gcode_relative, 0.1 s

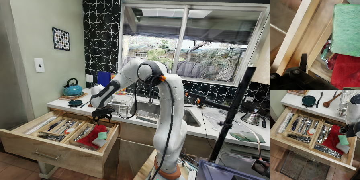R 529 23 -16, -11 -16 -98, 54 82 -19, 88. Camera -86 472 529, 57 -77 -29, -78 -61 10

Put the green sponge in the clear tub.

G91 G1 X2.0 Y1.9 Z-1.5 A0.0 B-0.1 C-0.4 S88.2
